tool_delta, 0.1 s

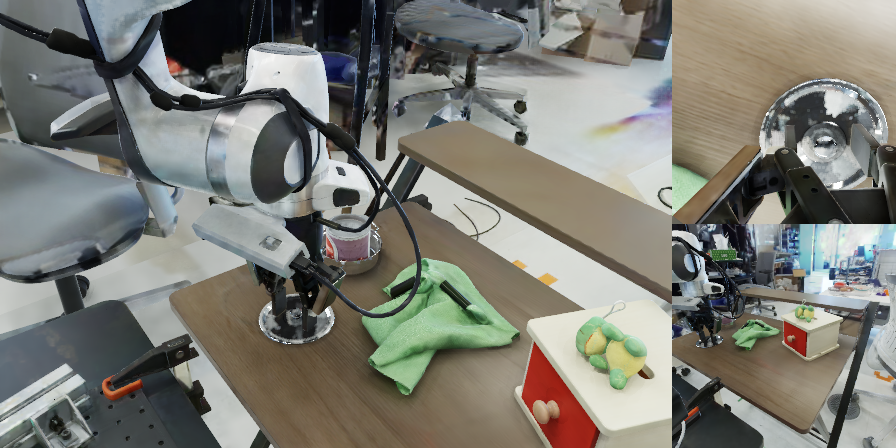R -54 538 623, -1 100 -2, -81 0 58, 46. Camera 553, 0 54 84, 100 0 0

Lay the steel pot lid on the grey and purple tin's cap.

R497501498500498500500
